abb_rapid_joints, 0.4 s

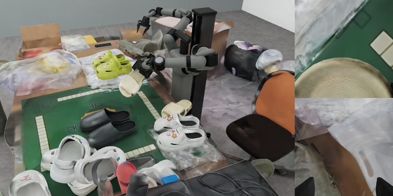R joints -68 145 -67 -97 48 -48 -79, 132 -504 223, 51 26 -82, 85 -30 44, 50. L joints -108 74 -88 -111 36 -29 -62, 331 80 187, 5 -64 -77, -66 56 -50, 76. Camera 798 1497 1013, -28 -78 -56, -94 34 0
T_ROB_R: MoveAbsJ [-68.4,145.2,-67.0,-97.4,48.3,-48.1,-79.5], vmax, fine, tool0;
T_ROB_R: g_MoveTo 50.0;
T_ROB_L: MoveAbsJ [-108.0,74.1,-88.2,-111.0,36.0,-28.8,-61.8], vmax, fine, tool0;
T_ROB_L: g_MoveTo 75.8;

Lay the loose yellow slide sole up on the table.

T_ROB_R: MoveAbsJ [-73.4,144.3,-68.9,-101.5,52.1,-53.5,-77.6], vmax, fine, tool0;
T_ROB_R: g_MoveTo 50.5;
T_ROB_L: MoveAbsJ [-102.4,72.3,-86.0,-106.6,35.3,-35.2,-50.0], vmax, fine, tool0;
T_ROB_L: g_MoveTo 35.1;
